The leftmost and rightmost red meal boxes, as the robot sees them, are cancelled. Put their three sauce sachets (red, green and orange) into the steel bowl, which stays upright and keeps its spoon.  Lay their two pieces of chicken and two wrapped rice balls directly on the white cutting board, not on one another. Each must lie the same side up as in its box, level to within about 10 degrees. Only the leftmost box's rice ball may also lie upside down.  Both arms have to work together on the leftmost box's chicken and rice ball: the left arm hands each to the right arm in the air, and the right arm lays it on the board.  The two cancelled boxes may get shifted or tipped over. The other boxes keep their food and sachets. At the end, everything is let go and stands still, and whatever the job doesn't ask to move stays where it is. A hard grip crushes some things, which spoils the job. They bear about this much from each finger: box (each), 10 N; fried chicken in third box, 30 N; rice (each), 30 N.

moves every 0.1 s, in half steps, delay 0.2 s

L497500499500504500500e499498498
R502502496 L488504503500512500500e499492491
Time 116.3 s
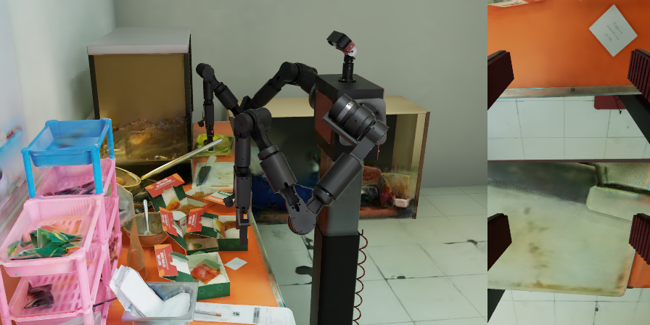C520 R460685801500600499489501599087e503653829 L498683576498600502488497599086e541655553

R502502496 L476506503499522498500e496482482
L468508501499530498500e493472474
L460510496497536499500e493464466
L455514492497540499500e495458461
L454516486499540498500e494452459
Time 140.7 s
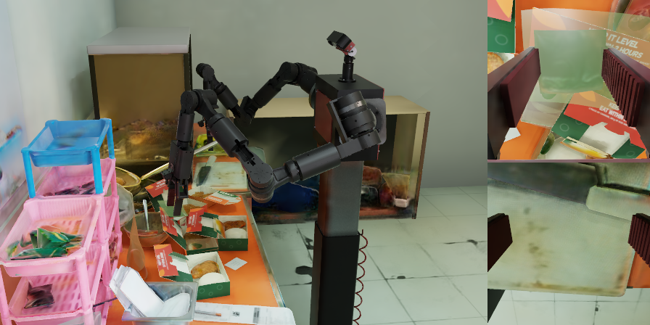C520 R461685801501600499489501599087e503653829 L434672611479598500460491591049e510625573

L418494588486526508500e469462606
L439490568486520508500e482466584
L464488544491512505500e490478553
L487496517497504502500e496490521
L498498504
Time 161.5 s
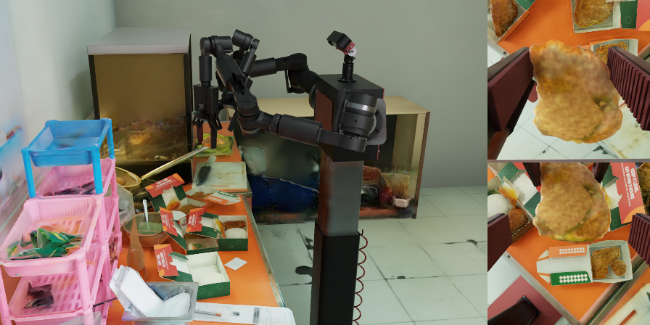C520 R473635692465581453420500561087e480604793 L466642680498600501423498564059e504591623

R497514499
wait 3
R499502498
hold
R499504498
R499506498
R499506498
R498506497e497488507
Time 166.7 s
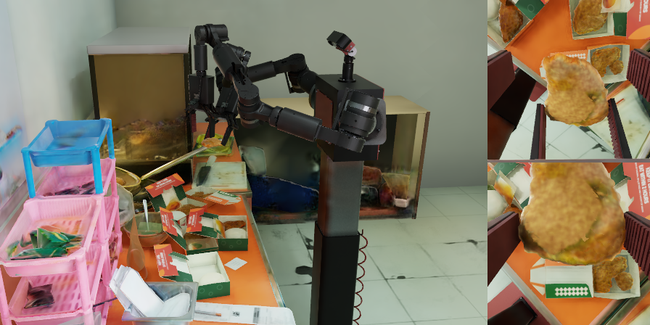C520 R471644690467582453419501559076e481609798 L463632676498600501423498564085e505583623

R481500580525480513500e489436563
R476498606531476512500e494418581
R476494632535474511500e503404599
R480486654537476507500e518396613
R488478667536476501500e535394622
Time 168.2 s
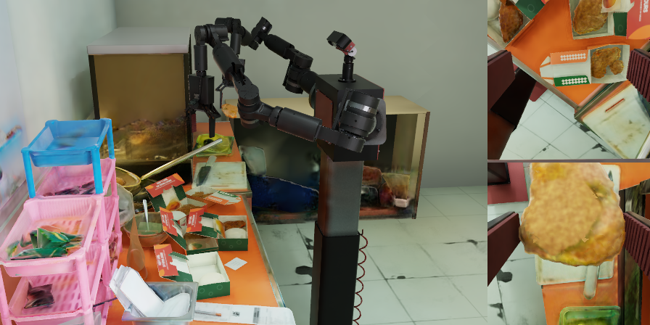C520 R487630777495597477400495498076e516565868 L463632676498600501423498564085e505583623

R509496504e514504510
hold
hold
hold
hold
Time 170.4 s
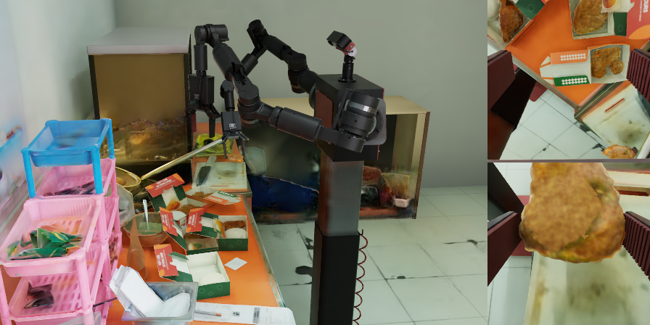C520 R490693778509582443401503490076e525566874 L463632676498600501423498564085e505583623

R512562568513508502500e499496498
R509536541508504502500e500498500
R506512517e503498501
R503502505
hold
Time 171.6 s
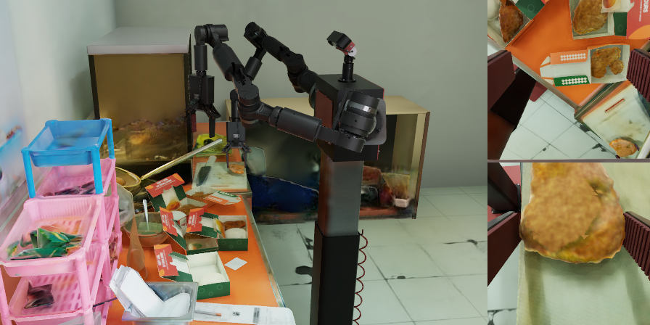C520 R492707792503587450400501496076e526565874 L463632676498600501423498564085e505583623

R503506501
R501504502
R500504500
R500504500
R500506500
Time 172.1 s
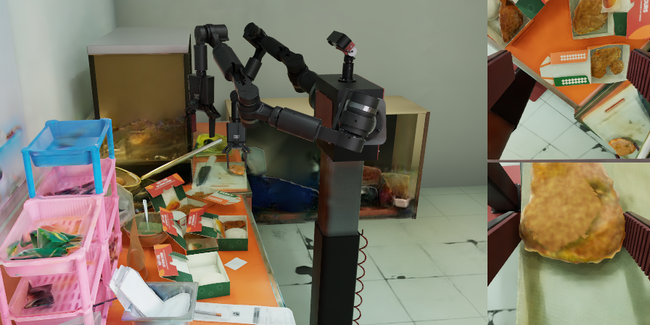C520 R492708792503587450400501496076e525565874 L463632676498600501423498564085e505583623

R500506500
R502506499
R500506500
R500504500
R500500500
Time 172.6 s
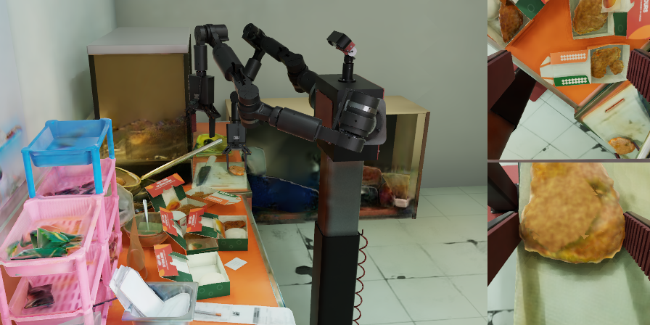C520 R492709792503586450400501496076e524566874 L463632676498600501423498564085e505583623

hold
R500498500
hold
hold
R500498500500500500514
R500498500500500500510
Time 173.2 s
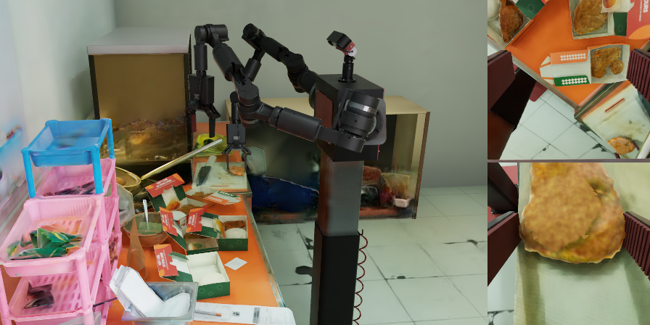C520 R492709792503587450400501496076e524566873 L463632676498600501423498564085e505583623

R500500500500500500508
hold
hold
hold
hold
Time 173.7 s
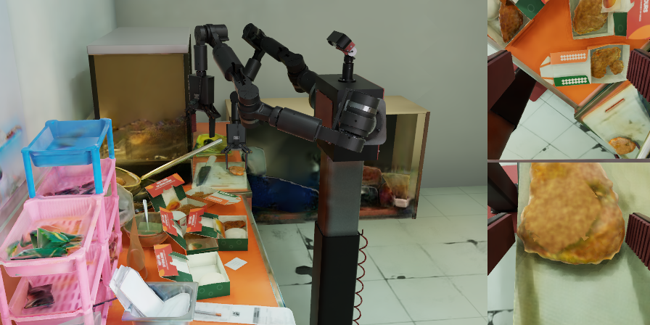C520 R492708793503587450400502496084e529564875 L463632676498600501423498564085e505583623

R499458522
R498416543
R484398519507512500500
R475394487513524499500
R470392474515520502500
R471394468517522501500
R469394465518520503500e501534516
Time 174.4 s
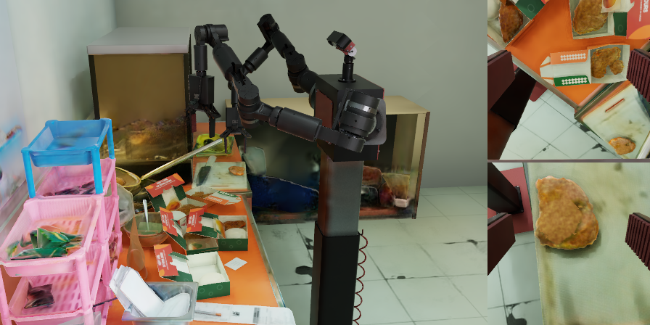C520 R488682793499591458401506516084e539561878 L463632676498600501423498564085e505583623

R468392463515520502500
R469392461515520502500
R469392458517522501500
R473394460516522499500
R472392459516520499500
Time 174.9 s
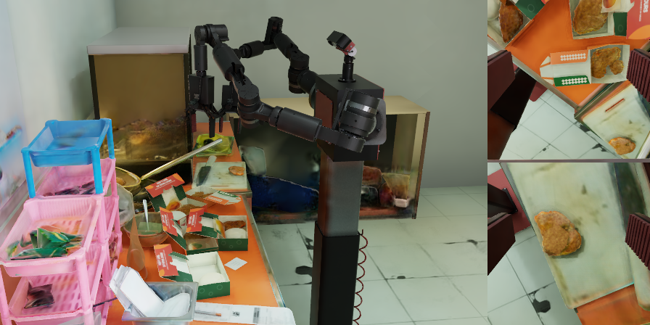C520 R483658786493596473408504539084e534565878 L463632676498600501423498564085e505583623

R484436474509510499500
R493480485
hold
hold
hold
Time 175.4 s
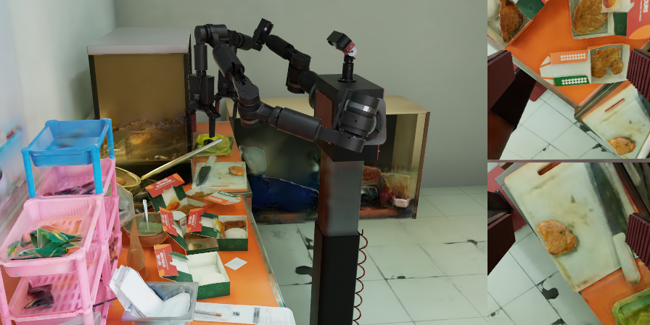C520 R479644781491598480412501548084e519567871 L463632676498600501423498564085e504584622

L496502498e500500500
L489508490502504499500e496506490
L481518481504508500500e490514473
L473530467506512499500e485524457
L465540456508516497500e484532444
L460548443509518499500e483540431
L457558430510520501500e485546418
L457566419510524501500e489550406
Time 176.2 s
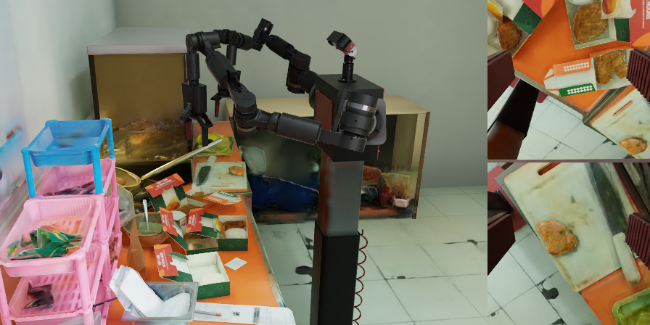C520 R479644781491598480412501548084e519567871 L456640667500600507433495574085e502590611

L458572406509526504500e497552396
L464578393508526505500e504554389
L471582381506528506500e516552385
L482586372503528505500e525550381
L490582363500528507500e536544379
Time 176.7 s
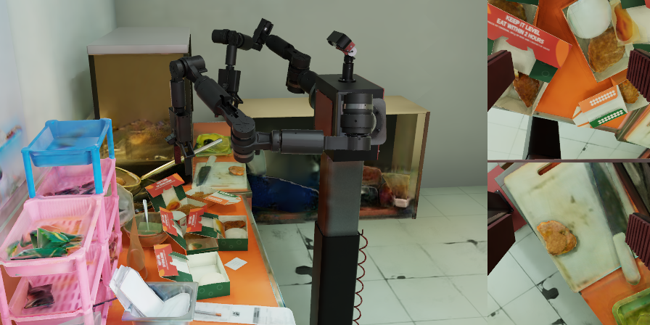C520 R479644781491598480412501548084e519567871 L446659643499599515457486589085e502603585

L504584359498530508500e548538379
L515580357497532507500e557528380
L528576356494532506500e564520387
L538568359491532505500e569510394
L548562365490534504500e572500404
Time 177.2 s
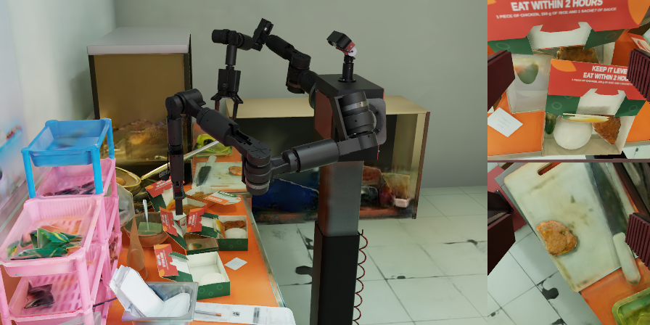C520 R479644781491598480412501548084e519567871 L447679608496599515489485598085e514611555

L555554372489532502500e575492412
L559546382489532502500e572484423
L559540391490530499500e570478431
L561532404490526499500e562474445
L556524419490524499500e556474454
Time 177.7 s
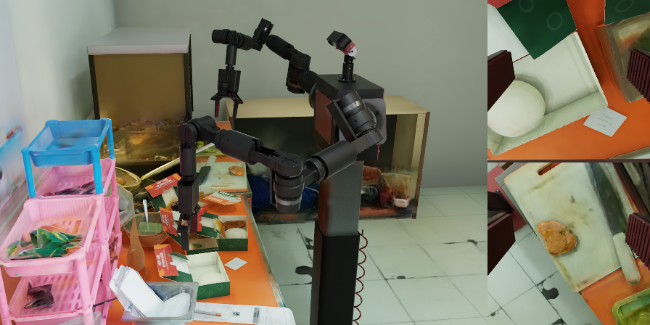C520 R479644781491598480412501548084e519567871 L460692578497600507523493597085e531610534

L551518433492522498500e546474464
L541514449493516497500e535476473
L531508462496512498500e524482483
L517504478497508499500e515490491
L508502490e505496497
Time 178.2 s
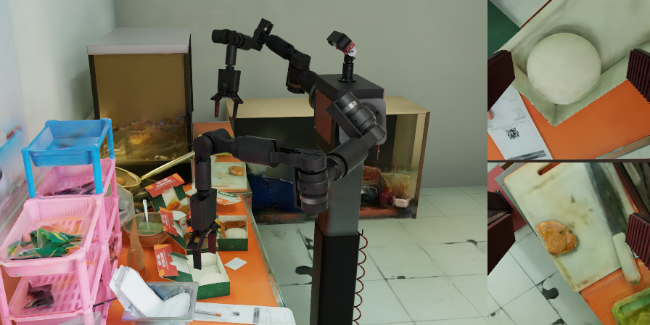C520 R479644781491598480412501548084e519567871 L472697562500600501541499591085e542604525

hold
hold
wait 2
L497510502e497498502
L494530501e493490504
L493534500e493488504
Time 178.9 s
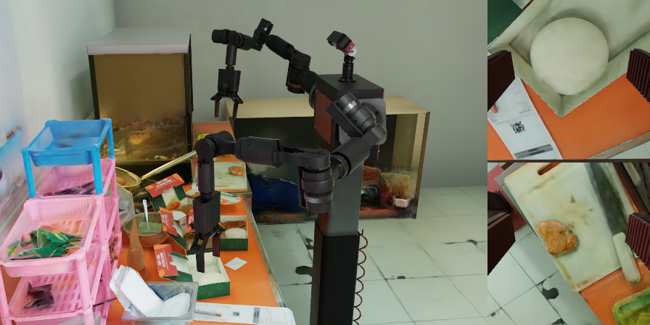C520 R479644781491598480412501548084e519567871 L473697561499600501542500591085e544603524

L496518498e497494502
L499504498
hold
hold
hold
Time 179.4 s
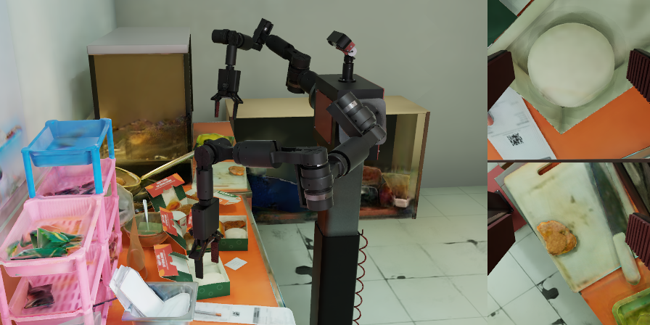C520 R479644781491598480412501548084e519567871 L472702562500600501542500591085e543602524

L500502500
L501504502
L503506501
L502506499
L502506499
L501504502
L501504502
L502506499
L502506499
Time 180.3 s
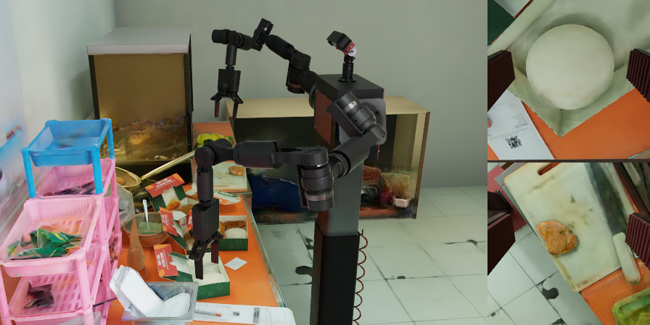C520 R479644781491598481412501548084e519567871 L472703562500600501542499591085e543602524

L503506501
L501506502
L500506500
L500504500
hold
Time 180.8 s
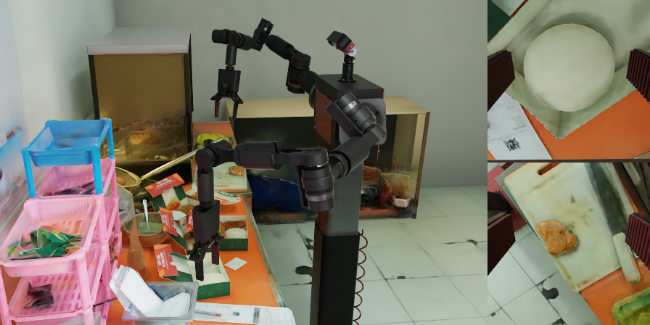C520 R479644781491598481412501548084e519567871 L473704562500600501542499591085e543602524

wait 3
L500502500
L500504500
L499506498
L499506498
L499504498
L500504500
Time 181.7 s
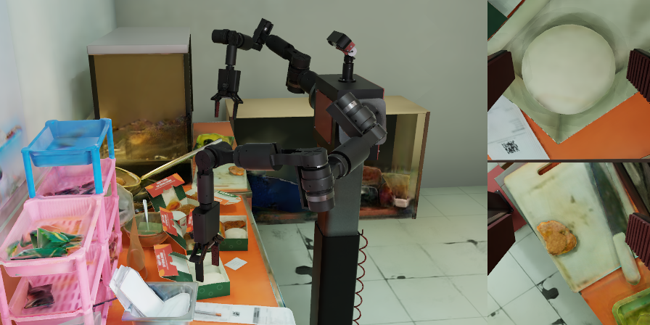C520 R479644781491598481412501548084e519567871 L472706562500600501542499591085e543603524

L499506498
L499506498
L500504500
L500504500
L500504500
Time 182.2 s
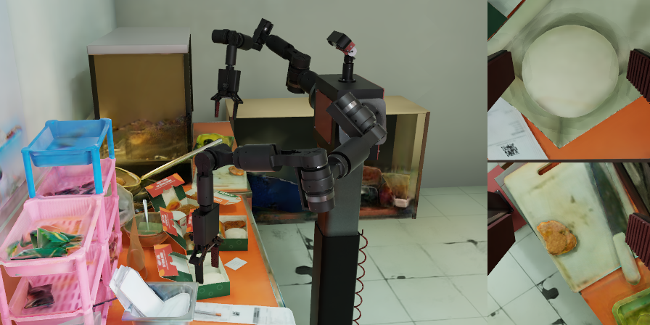C520 R479644781491598481412501548084e519567871 L472707562500600501542499591085e543603524

L500506500
L500506500
L500506500
L500504500
L500504500
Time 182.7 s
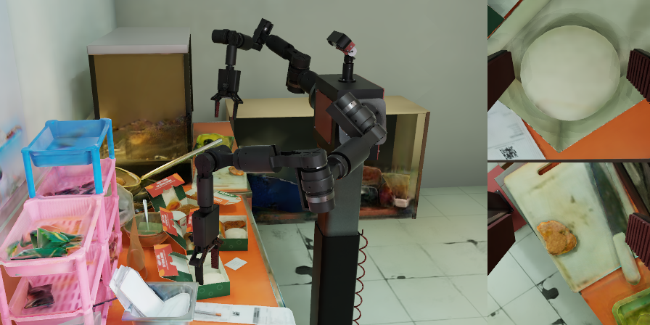C520 R479644781491598481412501548084e519567871 L472708562500600501542499591085e543603525

L500506500
L500504500
L500504500
L500504500
L500504500
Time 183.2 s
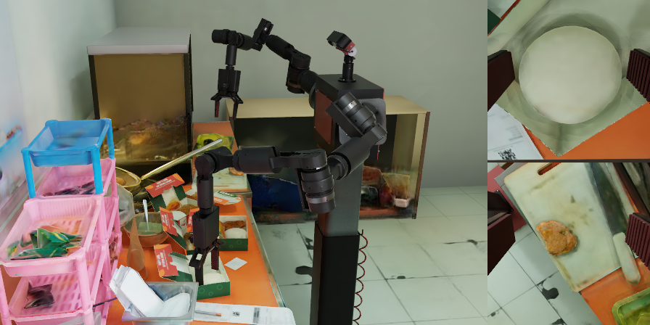C520 R479644781491598481412501548084e519567871 L472709562500600501542499591085e543604525

L500506500
L500506500
L500506500
L500504500
L500504500
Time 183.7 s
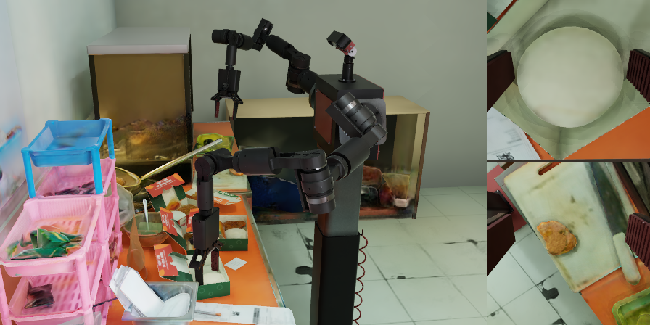C520 R479644781491598481412501548084e519567871 L472710562500600501542499591085e542604525

hold
L500504500
L500506500
L500506500
L500504500
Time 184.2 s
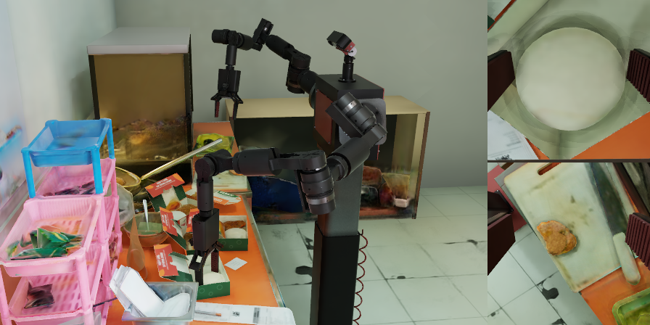C520 R479644781491598481412501548084e519567871 L472711562500600501542499591085e542605525

L500504500
L500506500
L500506500
L500506500
L500504500
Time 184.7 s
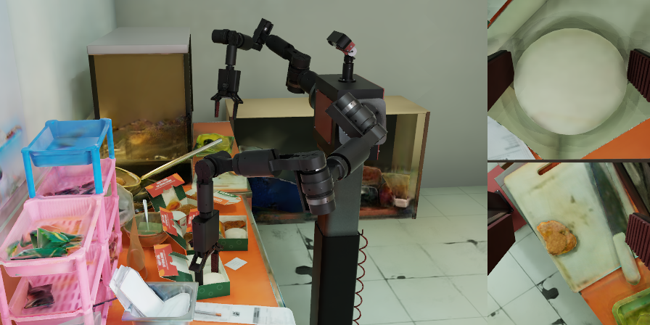C520 R479644781491598481412501548084e519567871 L472712562499600501542499591086e542605525

L500504500
L500506500
L500506500
L500506500
L500506500
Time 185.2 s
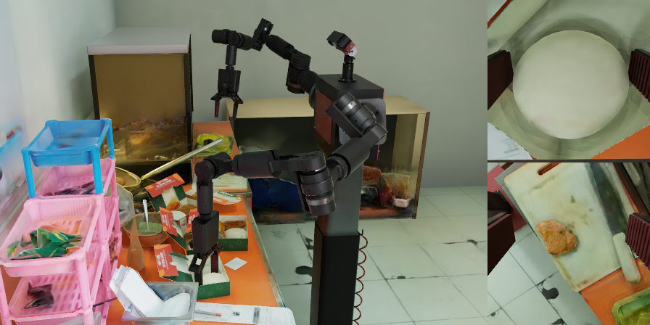C520 R479644781491598481412501548084e519567871 L472713562499600501542499591086e542606525

L502506499
L502506499
L500506500
L500504500
hold
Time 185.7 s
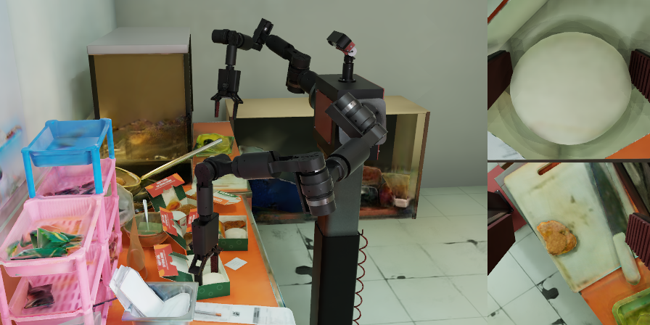C520 R479644781491598481412501548084e519567871 L472715562499600501542499591086e542606525

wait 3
L500502500500500500495
L500500500500500500495
L502500499500500500495
L500500500500500500506
hold
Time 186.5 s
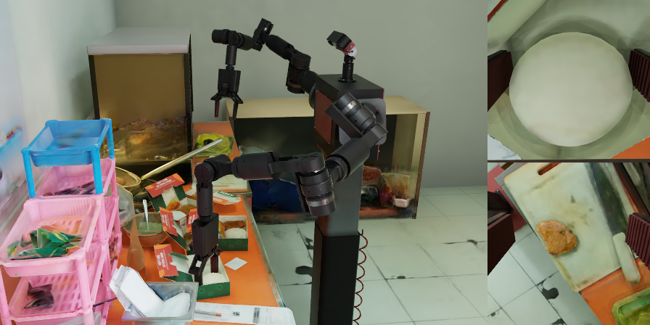C520 R479644781491598481412501548084e519567871 L472715562499600501542499591085e542606525

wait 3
L500468500
L500434500
L500420500
L497418499
L496416524500484500500
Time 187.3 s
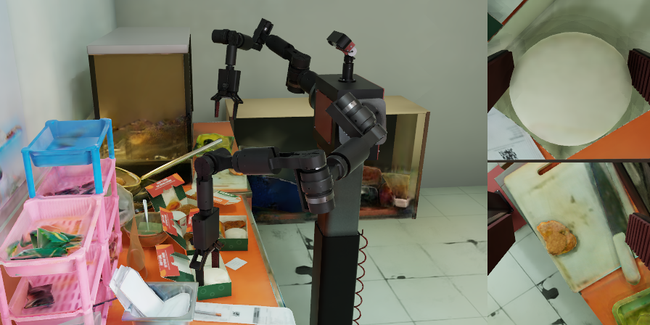C520 R479644781491598481412501548084e519567871 L472703561500600500542500591084e541603525

L493414546500466500500
L494414558501466502500
L492414559501466502500
L492414559501466502500
L493412561501466502500
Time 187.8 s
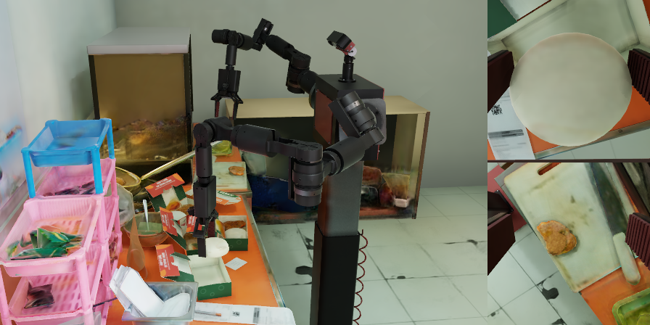C520 R479644781491598481412501548084e519567871 L472684571500600500515500599084e538599527

L494448536501482502500
L496484512
hold
hold
hold
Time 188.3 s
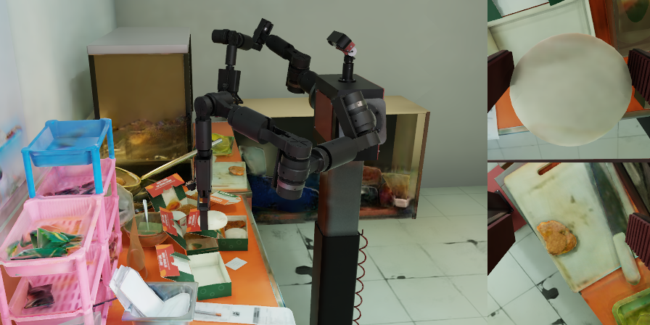C520 R479644781491598481412501548084e519567871 L471672579499600501500499600084e530599533

hold
L495498508e494502506
L484496524503494501500e480506517
L469492549506486501500e465512531
L457486576507480500500e448516549
L452478600507476500500e434516569
L448472621509474499500e428514585
L451466641509472499500e425510603
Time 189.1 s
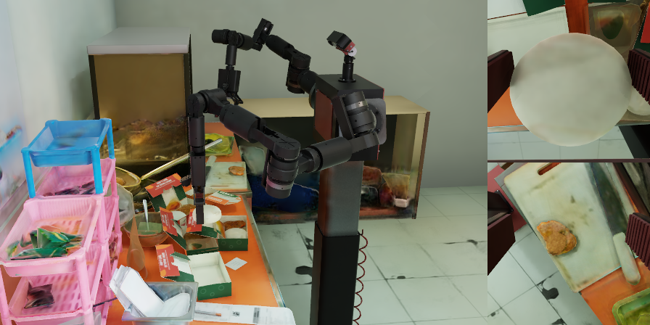C520 R479644781491598481412501548084e519567871 L463670593499600505484495599084e522601542

L458458653508468497500e427502618
L469454663505470497500e433492631
L485450669502470496500e442484642
L499448670501470494500e455476648
L515448665500472496500e468470649
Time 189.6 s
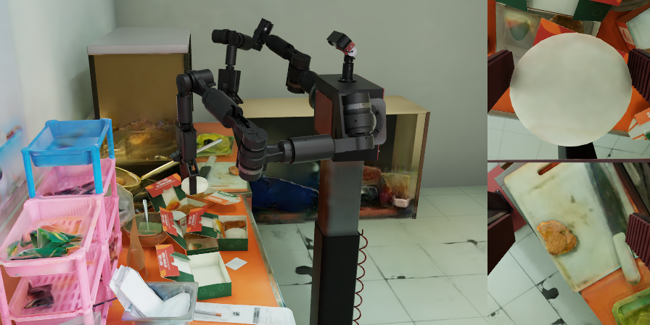C520 R479644781491598481412501548084e519567871 L453659631499600509453491588084e506600571

L527450655495472496500e483466644
L536454638492474498500e496464639
L543460619493476500500e507466625
L545464599493480500500e515470604
L539472579491484501500e517472588
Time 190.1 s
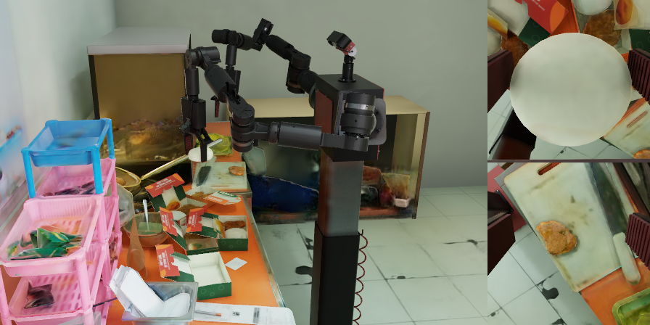C520 R479644781491598481412501548084e519567871 L460647668499600505430496571084e501593605

L530480557494488501500e517480565
L520490532e510490536
L508496514e504496514
hold
hold
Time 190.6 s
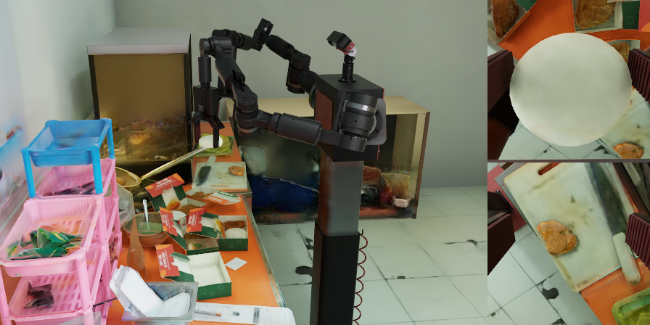C520 R479644781491598481412501548084e518567870 L466643680499600501423499564084e503588620

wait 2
R496500493e493500497
R483500473500502504500e475502482
R471496445498506508500e455502465
R460492416496506512500e437502447
R455488389494506513500e424502427
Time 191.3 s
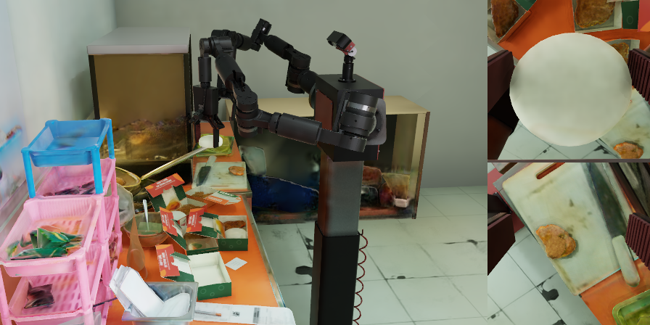C520 R476644776488597481414499550084e513567865 L466643680499600501424499564084e503588620

R459484365491506515500e417502408
R469480343486508516500e417504392
R482476326483508515500e423502376
R498472318483504515500e434500367
R515470319482502513500e448498366
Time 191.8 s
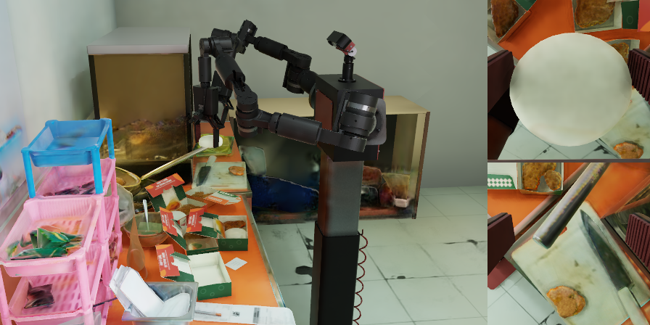C520 R465639740473592473420495560084e495567843 L466643680499600501424499564084e503588620

R532470327479504511500e462500370
R544472346479502508500e475500384
R543476372484500505500e487500402
R540482405488500503500e495500423
R526488444491498501500e497500457
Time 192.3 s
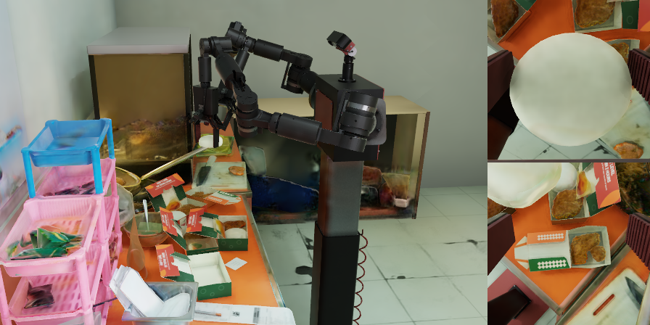C520 R472632700464584459424499565084e485567815 L466643680499600501424499564084e503588620

R513496475e499500484
R501500494
hold
hold
hold
